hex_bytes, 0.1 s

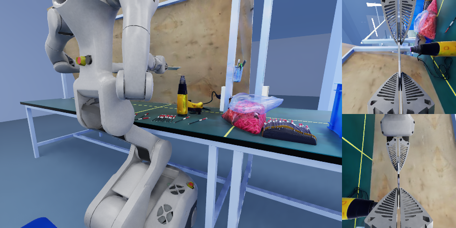R -33 -91 1125, 31 0 95, 1 -100 0, 5. L -71 -90 1230, 100 0 9, 0 100 0, 6. Camera 253, 0 20 98, 100 0 0

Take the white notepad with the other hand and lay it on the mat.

800800800800800800FFF800800800800800800FFF
